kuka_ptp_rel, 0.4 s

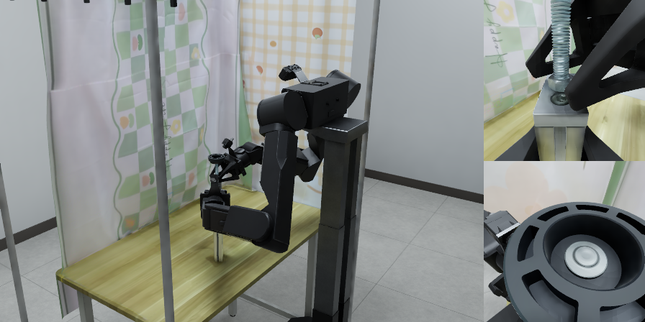R joints -24 6 67 -111 -24 -4 46, 270 192 326, 30 87 -38, 95 -32 1, 43. L joints -22 -37 -1 105 24 -45 15, 272 186 266, 55 -83 0, -83 -55 0, 30. Camera -742 1464 979, 54 -77 -34, -82 -58 0

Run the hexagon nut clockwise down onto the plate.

R: PTP_REL {A1 -9.41, A2 2.90, A3 -0.12, A4 7.96, A5 -15.27, A6 18.07, A7 -5.33}
R: GRIP(43.7)
L: GRIP(0.0)
